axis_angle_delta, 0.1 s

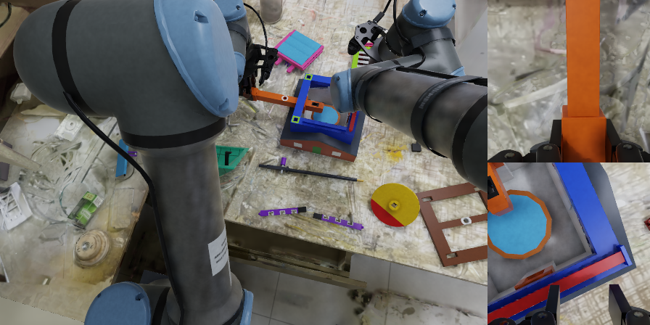R 646 -98 154, 15 16 -98, 87 -49 6, 36. L 637 221 84, 0 -7 -100, -100 9 -1, 29. Camera 91 7 885, 36 21 -91, 23 -96 -13

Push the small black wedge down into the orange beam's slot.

right position: -0.7 -1.4 -0.1; rotation: 0.21 -0.17 -0.96 4.1; gripper: 3.6
left position: 0.0 -0.4 0.0; rotation: 0.40 -0.42 -0.81 0.1; gripper: 0.0
